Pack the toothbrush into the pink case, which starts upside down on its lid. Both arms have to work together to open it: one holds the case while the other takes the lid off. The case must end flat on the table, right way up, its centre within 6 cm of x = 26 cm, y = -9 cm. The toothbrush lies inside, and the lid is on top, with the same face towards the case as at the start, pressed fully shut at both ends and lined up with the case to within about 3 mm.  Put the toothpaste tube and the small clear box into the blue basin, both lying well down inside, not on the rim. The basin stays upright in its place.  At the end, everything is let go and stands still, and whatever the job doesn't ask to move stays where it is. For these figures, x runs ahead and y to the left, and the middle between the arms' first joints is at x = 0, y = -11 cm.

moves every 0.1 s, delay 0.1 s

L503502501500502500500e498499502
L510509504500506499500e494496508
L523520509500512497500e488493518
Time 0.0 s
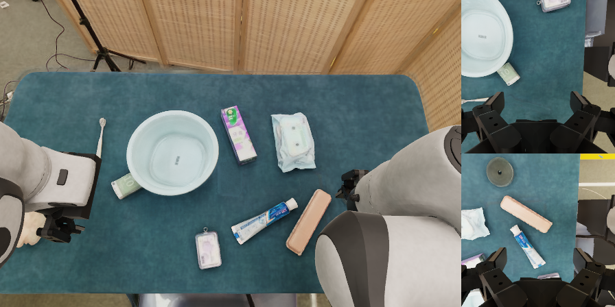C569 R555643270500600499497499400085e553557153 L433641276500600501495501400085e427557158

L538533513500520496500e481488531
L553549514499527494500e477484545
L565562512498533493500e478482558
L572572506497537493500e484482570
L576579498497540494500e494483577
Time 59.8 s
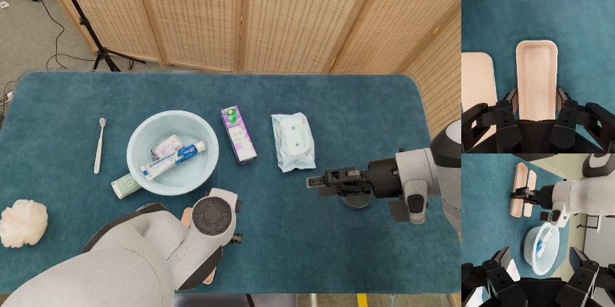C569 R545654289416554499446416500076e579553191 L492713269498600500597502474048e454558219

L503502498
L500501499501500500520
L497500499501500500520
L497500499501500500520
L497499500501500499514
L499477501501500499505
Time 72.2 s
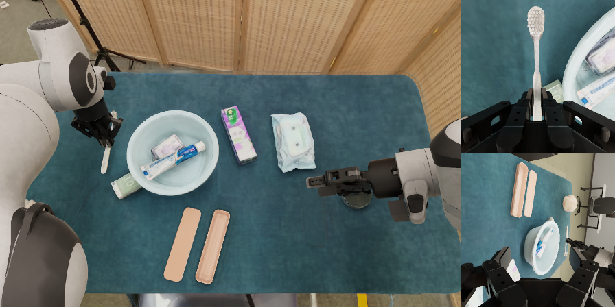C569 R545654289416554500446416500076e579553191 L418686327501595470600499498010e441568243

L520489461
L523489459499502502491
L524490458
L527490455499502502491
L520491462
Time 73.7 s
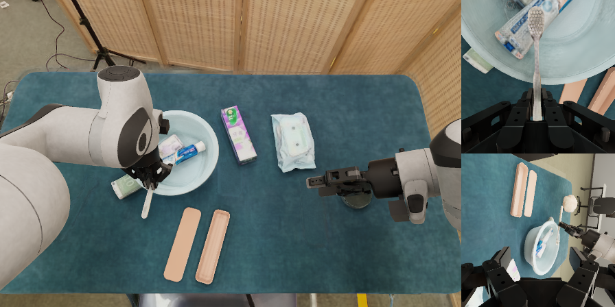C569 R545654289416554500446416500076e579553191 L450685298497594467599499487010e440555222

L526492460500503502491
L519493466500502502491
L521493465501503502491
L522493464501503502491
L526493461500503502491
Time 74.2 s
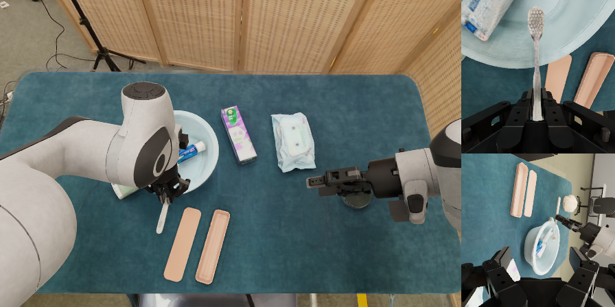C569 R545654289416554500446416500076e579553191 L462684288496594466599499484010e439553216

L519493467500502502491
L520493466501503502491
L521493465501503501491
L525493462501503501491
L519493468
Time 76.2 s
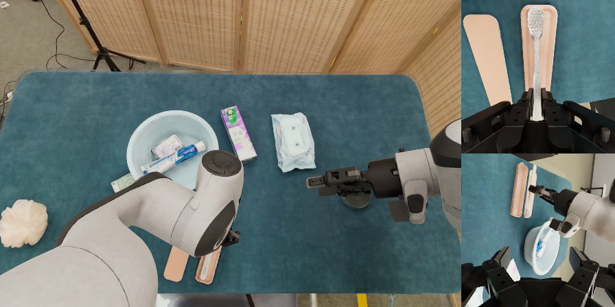C569 R545654289416554500446416500076e579553191 L490698262491594466597501476010e448554213

L498511494
L498510494
L498509495
L498509495
L498506495
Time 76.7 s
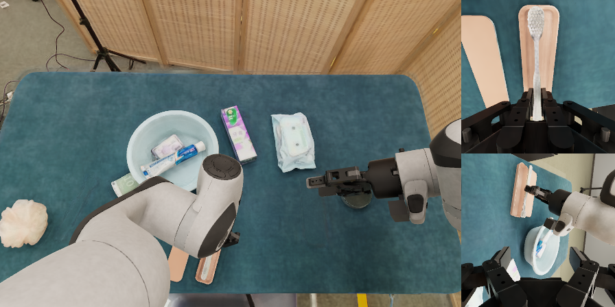C569 R545654289416554500446416500076e579553191 L490702262491594466597501476010e451556215

L498503495
L498501495
L499499495
L499499495
L498499496
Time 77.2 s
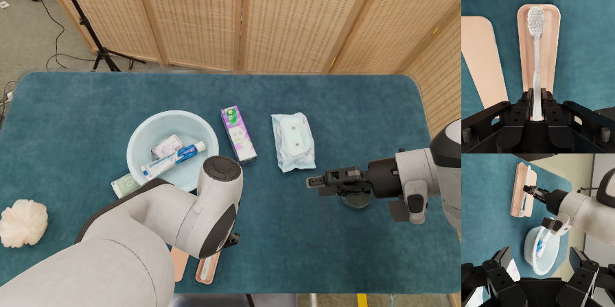C569 R545654289416554500446416500076e579553191 L490704261491594466597501475010e452556216

L498499496
L498498497
L499498498
L500497499
L500497499
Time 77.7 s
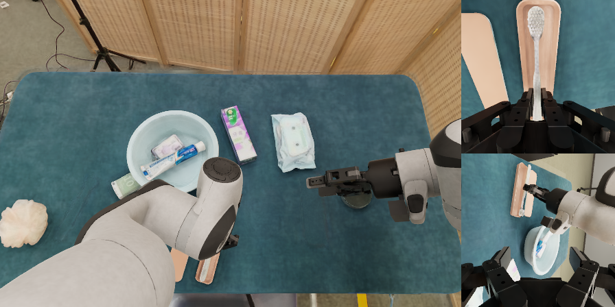C569 R545654289416554500446416500076e579553191 L489704261490594466597501474010e452556216

L500497499
L500498499
hold
hold
hold
hold
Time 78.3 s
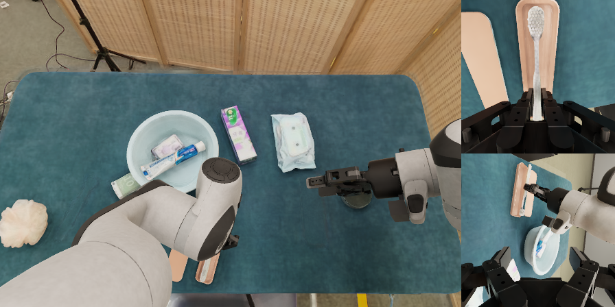C569 R545654289416554500446416500076e579553191 L489703260491594466597500475010e452556215

hold
L500504500
L500508499
L500511500500501500491
L500514501
L501515504
L501515506
L502515505503501500491
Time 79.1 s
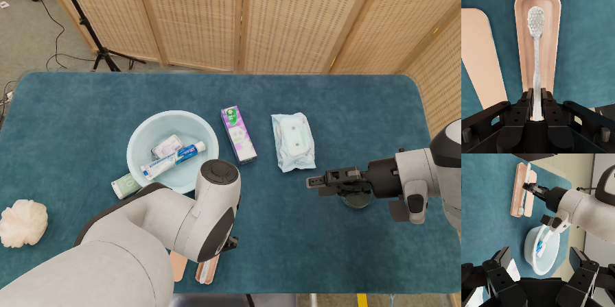C569 R545654289416554500446416500076e579553191 L489705259491593465597500475010e452556216

L502516505504501500491
L502514504504501500491
L501514502504501500491
L501515502504501499491
L501513502503500499491
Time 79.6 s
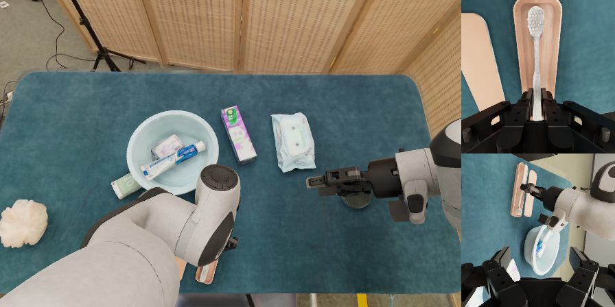C569 R545654289416554500446416500076e579553191 L489708260491594468597500474010e454557216

L501511502
L501509503
L501508503
L501507503
L501507503
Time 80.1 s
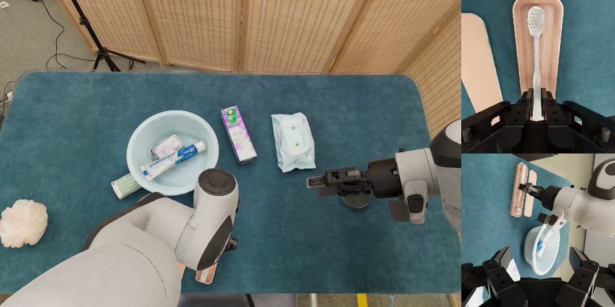C569 R545654289416554500446416500076e579553191 L489709260493595470597499474010e455557217

L501505502
L501503502
L501500502
L502499503
L501498502
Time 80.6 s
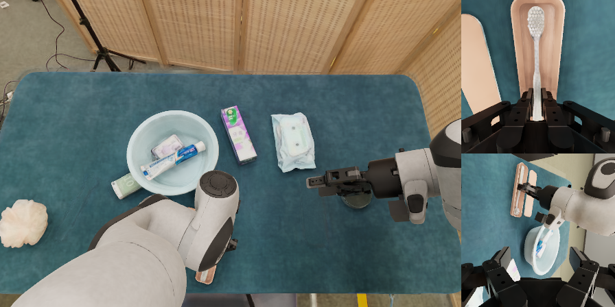C569 R545654289416554500446416500076e579553191 L489711260492595471597500474010e456558217

L501499502
L499499500
hold
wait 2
L499500499500500501514
L499499499500500501505
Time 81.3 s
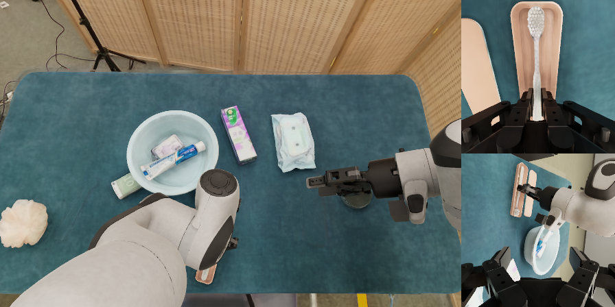C569 R545654289416554500446416500076e579553191 L490711261492596471597500474010e456558217

L499499499500500501505
hold
L499482499
L498464500
L483466502503500500500
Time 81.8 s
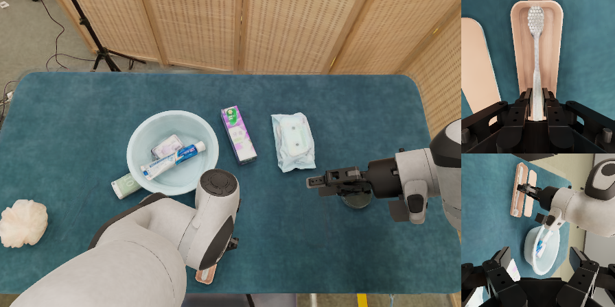C569 R545654289416554500446416500076e579553191 L489710261492595471596500473014e455558217

L469472505507499498500
L460482503508498498500
L453495499509498497500
L455503499509498497500
L460507499509499497500
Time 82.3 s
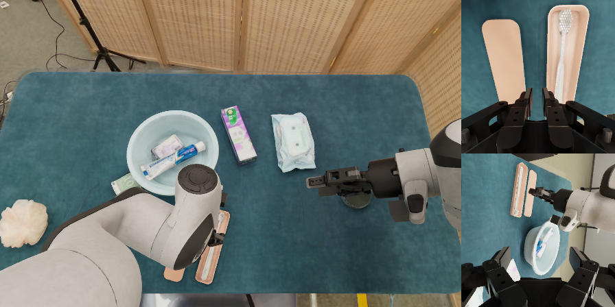C569 R545654289416554500446416500076e579553191 L479704264493597476596501474014e446554213

L468506499507500497500
L479508499506501497540
L487510500505501498540
L493511500504501498540
L495512500503501498540
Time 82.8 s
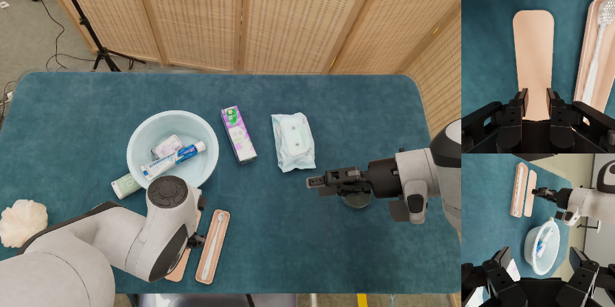C569 R545654289416554500446416500076e579553191 L470708263495598482597501475025e442553213

L496513501503500499540
L497513501503500499534
L498513501502500499525
L499510501502501499517
L500509501502501500509
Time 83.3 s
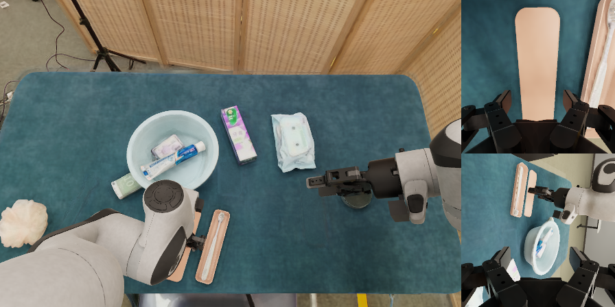C569 R545654289416554500446416500076e579553191 L468711263496598483597500475067e445554215

L500508502
L501506502
L501506502
L501504503
L501503503
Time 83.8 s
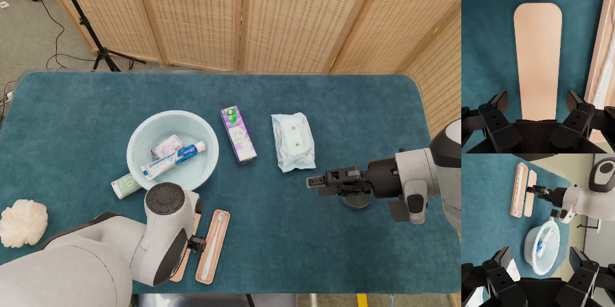C569 R545654289416554500446416500076e579553191 L468713263495598483597501475076e447555216

L501503503
L502502504
L501502502
L500502501
hold
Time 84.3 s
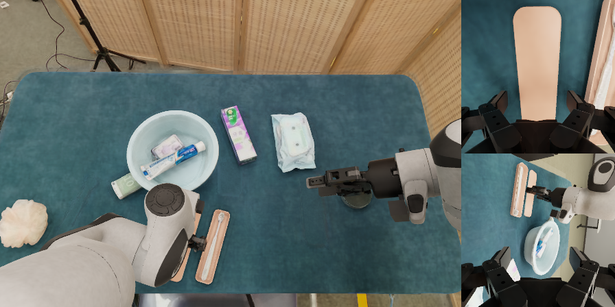C569 R545654289416554500446416500076e579553191 L468714264495599484597501474076e448555216

hold
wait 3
L501500499
L501500498500499499500
L501501499500499499490
L500501499500499499490
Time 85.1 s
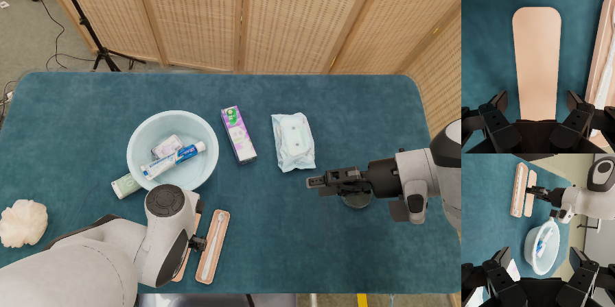C569 R545654289416554500446416500076e579553191 L468714264496599485597500474076e449555217

L499500500500500500483
L499500500500500500491
L499500500500500500460
L499500500500500500460
L499500500500500500460
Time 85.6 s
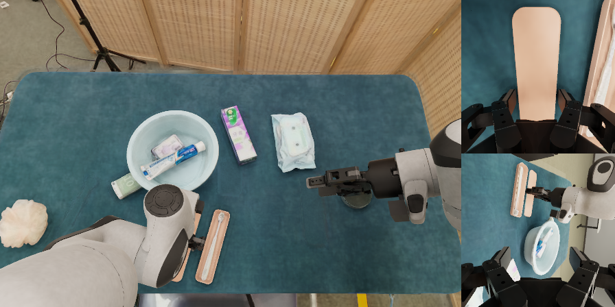C569 R545654289416554500446416500076e579553191 L468714264497599485597499476052e449555217

L502499498500501501460e503501501
L501500497500501501460
L501499498500501501460
hold
Le503501502
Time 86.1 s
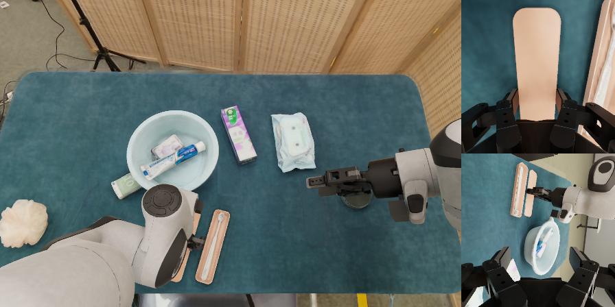C569 R545654289416554500446416500076e579553191 L468714264497599485597499475048e448555216

Le503501502
Le503501502
Le503501502
Le502501503
hold
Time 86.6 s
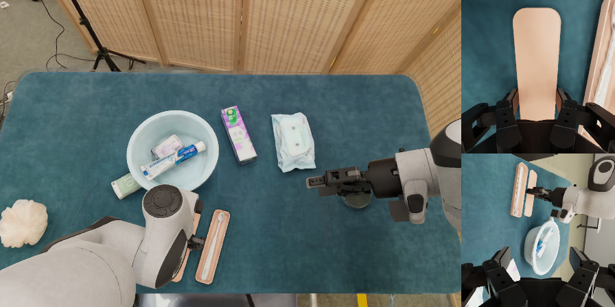C569 R545654289416554500446416500076e579553191 L468714264496599485597500475048e448555216

L501478499
L502456499
L518451498
L534452496499498497490
L542461494499498497490
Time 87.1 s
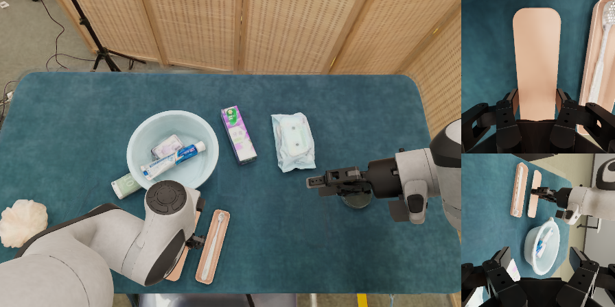C569 R545654289416554500446416500076e579553191 L470706264494599485596502473048e442553212

L543476493
L539487495
L534495496
L530498498
L525500499
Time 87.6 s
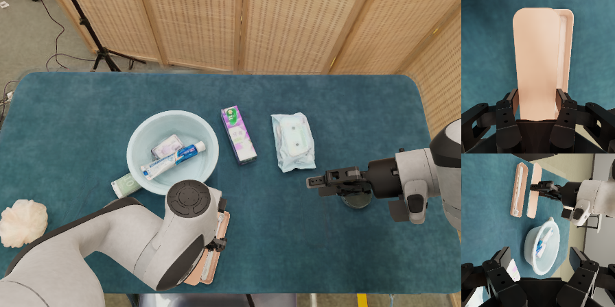C569 R545654289416554500446416500076e579553191 L483699262497599486596499473048e438551207

L518501500
L514504501
L511506501
L509505501
L508506501
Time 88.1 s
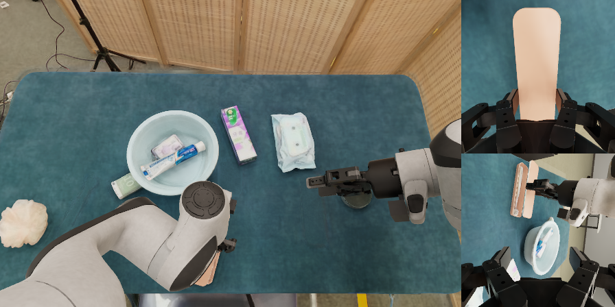C569 R545654289416554500446416500076e579553191 L488699262496599486596500473048e441552208

L507508501
L507507501
L507507502
L507507502
L508506503
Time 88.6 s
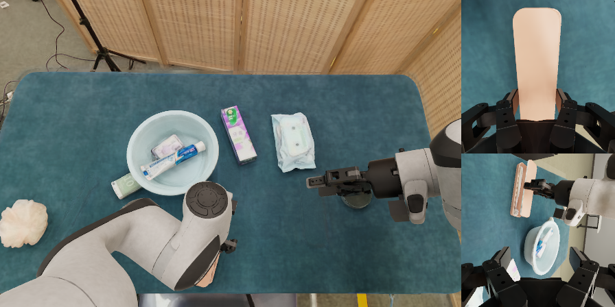C569 R545654289416554500446416500076e579553191 L488702261495599484597501475048e444552209

L507506503
L507504504
L507503504
L507502504
L508502504
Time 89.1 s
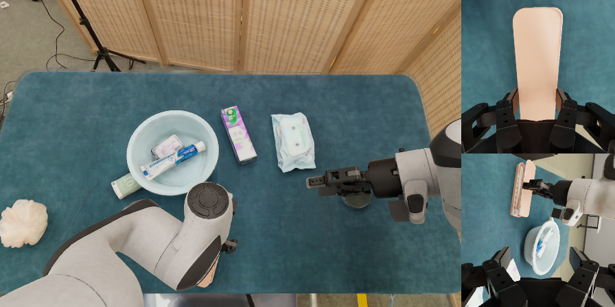C569 R545654289416554500446416500076e579553191 L488703261495599484597501475048e445553210

L506502503
L503502503
L500501502
L499500502
L498499501
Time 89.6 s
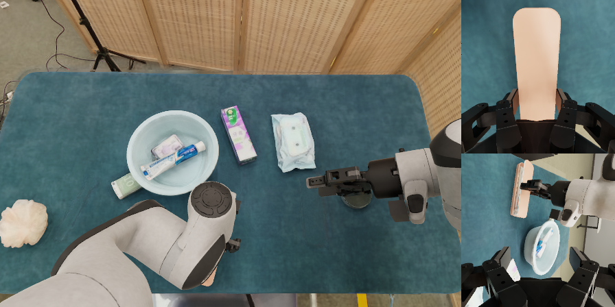C569 R545654289416554500446416500076e579553191 L490703262496599484597500475048e447553210

hold
hold
hold
hold
hold
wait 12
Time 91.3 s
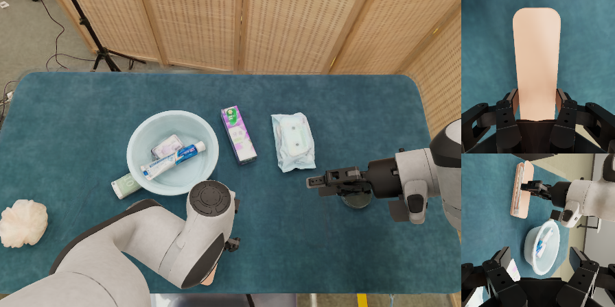C569 R545654289416554500446416500076e579553191 L490703262496599484597500475048e447553210

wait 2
L500503500
L500506500501500499490
L501509500
L501511501
L502512502
L502513503
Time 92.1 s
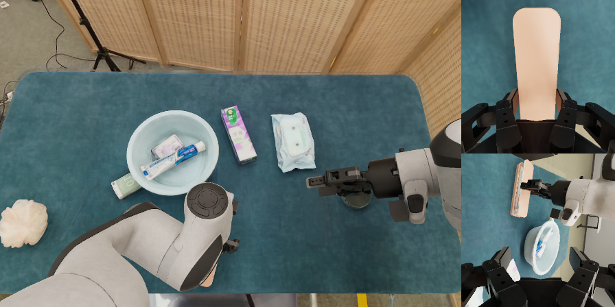C569 R545654289416554500446416500076e579553191 L489704261497599484597499475048e447553210

L502513503
L501514504
L501514504
L501514504
L500515504
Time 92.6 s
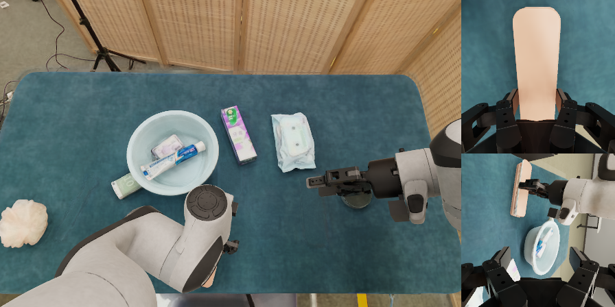C569 R545654289416554500446416500076e579553191 L489706261498599484597499475048e449554211

L500516504500501501490
L499517503
L499518504
L499518504500501502490
L497520503
